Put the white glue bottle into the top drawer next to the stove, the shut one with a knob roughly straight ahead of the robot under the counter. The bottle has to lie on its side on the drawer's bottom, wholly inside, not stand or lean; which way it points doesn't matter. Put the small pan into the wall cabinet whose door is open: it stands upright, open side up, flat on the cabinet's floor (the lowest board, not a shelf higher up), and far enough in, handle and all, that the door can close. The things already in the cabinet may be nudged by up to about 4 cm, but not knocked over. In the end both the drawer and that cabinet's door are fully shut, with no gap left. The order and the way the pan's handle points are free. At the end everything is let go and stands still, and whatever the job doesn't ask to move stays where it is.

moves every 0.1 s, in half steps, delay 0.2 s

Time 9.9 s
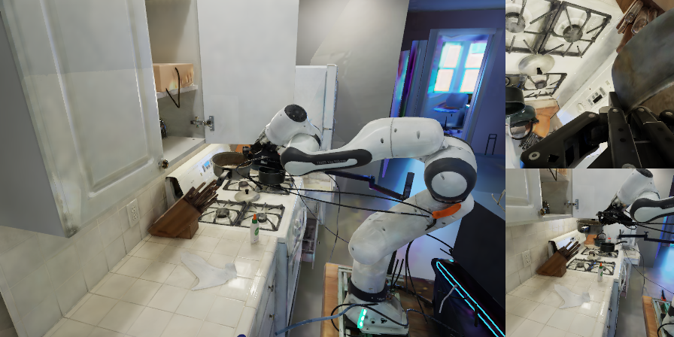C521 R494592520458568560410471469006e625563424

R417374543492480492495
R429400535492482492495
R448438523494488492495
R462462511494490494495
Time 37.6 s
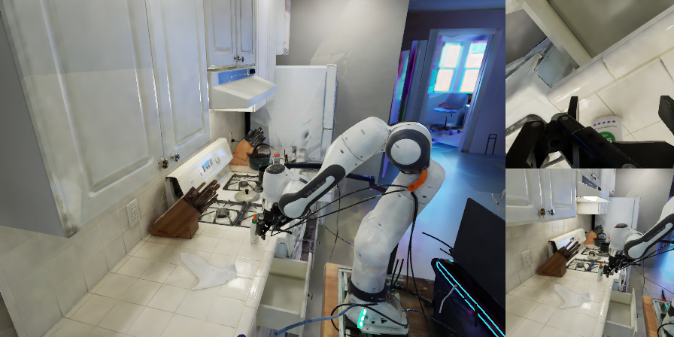C521 R517678509499596528418515445078e609556444

R430464529544550509500
R430464529544550507500
R426464529546552507500
R420462529546554509500
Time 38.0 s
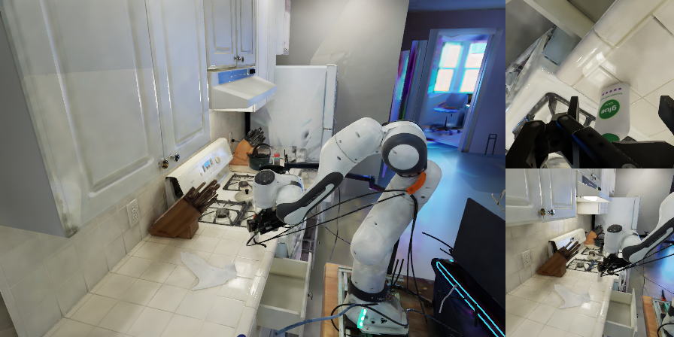C521 R510673511504588548407521470078e602556442

R418466529550558511500
R415470531552560513500
R419484531554562513500
R421496533556566515500
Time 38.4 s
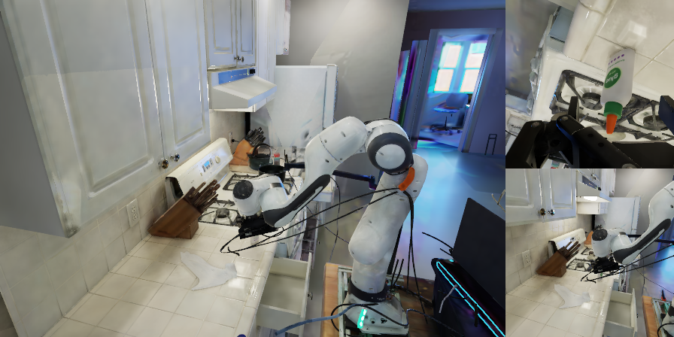C521 R502667514518574565403523502078e590557448

R437524531556566515500
R450548529558564515500
R462556523550554513500
R468552519542544511500
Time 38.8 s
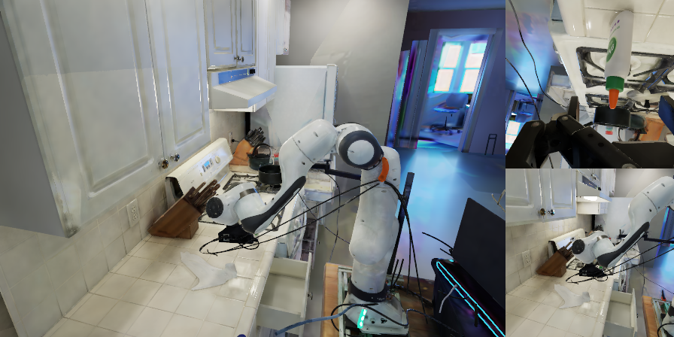C521 R497667518539555574409513538078e572563459

R470530514528528510500
R470506512520514508500
R472488508514506508500
R476480506512502508500
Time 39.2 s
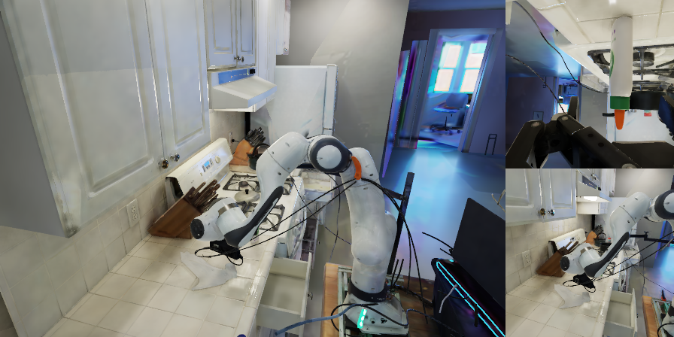C521 R496677520551546572417506555078e557571468

R478478504510500506500
R482482502510500506500
R484488502508498504500
R490494502506498504500
